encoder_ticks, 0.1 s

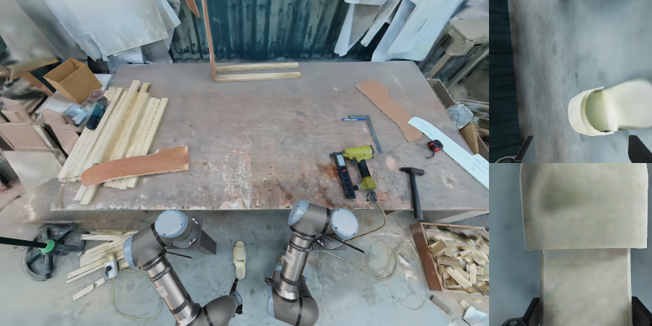R joints 73 -212 -78 11 93 -165, -243 -154 -707, 12 -9 -99, -55 -84 1, 82. L joints -235 -206 -61 -52 136 -59, -233 123 -613, 84 -29 -46, -43 15 -89, 87. Camera -181 33 1040, 49 2 -87, 1 -100 -2
2875,-360,1162,2173,3103,171,82,-627,-299,1354,1453,3592,1379,87

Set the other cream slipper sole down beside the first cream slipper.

2721,-345,1170,2143,3039,-169,42,-627,-299,1354,1453,3592,1379,88
